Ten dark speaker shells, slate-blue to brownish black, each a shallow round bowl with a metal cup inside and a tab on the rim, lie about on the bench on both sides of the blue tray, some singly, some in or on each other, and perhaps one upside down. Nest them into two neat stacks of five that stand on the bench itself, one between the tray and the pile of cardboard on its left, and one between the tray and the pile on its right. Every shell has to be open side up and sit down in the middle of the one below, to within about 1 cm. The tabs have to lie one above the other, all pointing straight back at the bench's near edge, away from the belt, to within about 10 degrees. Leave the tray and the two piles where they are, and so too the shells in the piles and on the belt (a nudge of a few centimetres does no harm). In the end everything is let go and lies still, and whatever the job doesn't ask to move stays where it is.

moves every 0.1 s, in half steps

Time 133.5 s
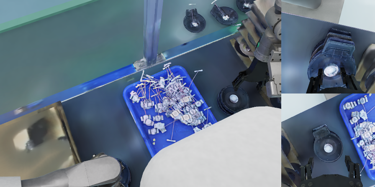C569 R588683319500595470400499498072e640592288 L475711253500600501422500437040e408605231

L501480498
L501460498
L495448517
L489448534
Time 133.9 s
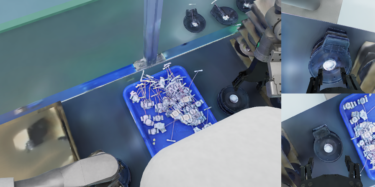C569 R588683319500595470400499498072e640592288 L474704253500600498422499437040e407602229

L476436560504500500532
L471426574504500500532
L471438573504498500521
L476454560504498501505e503450508
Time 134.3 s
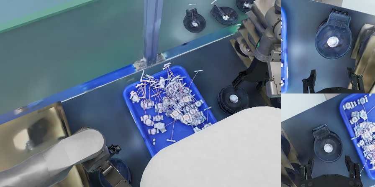C569 R588683319500595470400499498072e640592288 L470692264501600499423500437072e406596226

L486476531e504462510
L491490518
hold
hold
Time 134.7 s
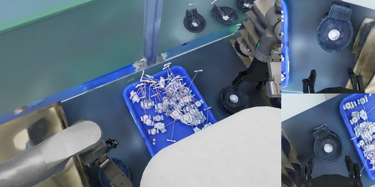C569 R588683319500595470400499498072e640592288 L469690267500600500423500437072e406592228

hold
hold
hold
hold
